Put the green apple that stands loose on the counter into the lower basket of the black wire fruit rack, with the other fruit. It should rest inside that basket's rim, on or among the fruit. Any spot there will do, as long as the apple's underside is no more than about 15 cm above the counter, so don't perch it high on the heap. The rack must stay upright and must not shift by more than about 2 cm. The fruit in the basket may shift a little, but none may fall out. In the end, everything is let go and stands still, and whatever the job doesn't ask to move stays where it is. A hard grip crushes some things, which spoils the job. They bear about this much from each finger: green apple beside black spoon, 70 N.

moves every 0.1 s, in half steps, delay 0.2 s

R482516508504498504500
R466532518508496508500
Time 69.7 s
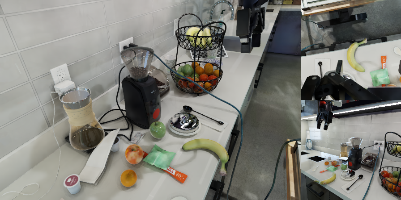C532 R566543378509597479434490426088e651478315

R448552525512494512500
R440568527512492514500
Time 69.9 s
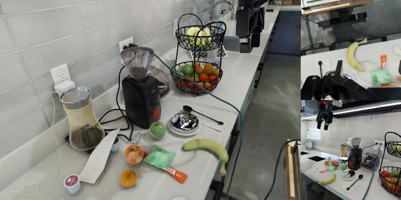C532 R565543379508597479434490426088e650478315

R436576527514492514500
R456556517510492510500
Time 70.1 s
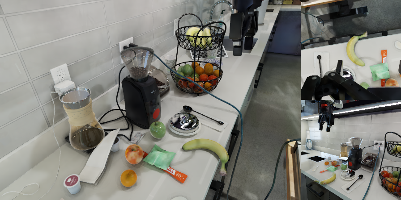C532 R561546381505598483435490425088e649477316

R456556517510492512500
R452558519512492514500
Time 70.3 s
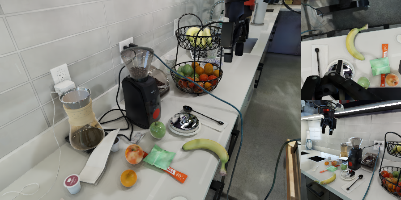C532 R557552383503599486436491424088e648477317

R446568523514492516500
R458556515512492512500
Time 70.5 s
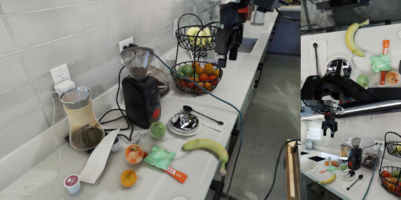C532 R553555385500599488437491423088e647477318

R458560515512492512500
R454564517512492514500
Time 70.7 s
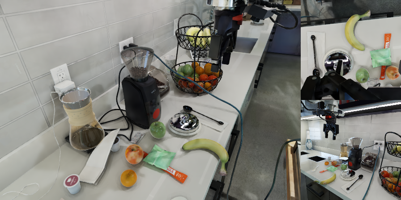C532 R549560387497600492439491421088e645476319

R448572521514490516500
R460560515510492512500
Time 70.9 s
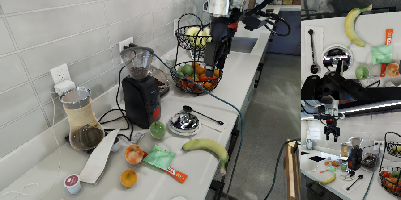C532 R546564388494600495440492420088e644476320

R460562515510492512500
R456566517512492512500
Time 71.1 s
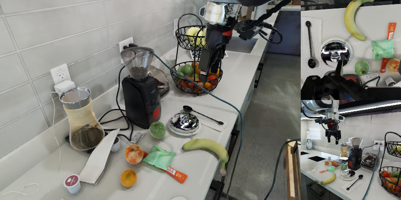C532 R542569390490600498442493419088e642475321

R450574519514492514500
R460560511510492512500
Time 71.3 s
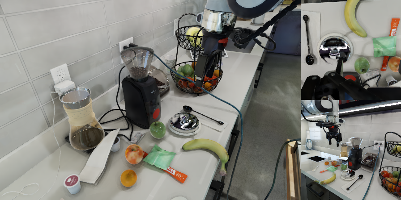C532 R539573392488599501443493418088e640475322

R460564513510492512500
R456566515510492512500
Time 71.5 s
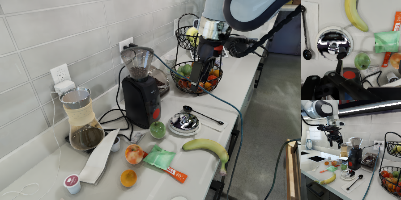C532 R536578394484599504444494417088e637474324

R450574519510492514500
R462562512508492512500
